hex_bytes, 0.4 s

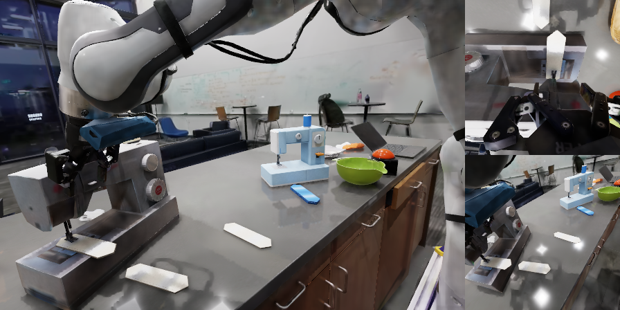R -329 167 461, -34 93 17, -38 3 -93, 72. Camera 414, -2 25 97, 100 7 0

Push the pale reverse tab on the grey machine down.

6EE7E58AC8038058072FA
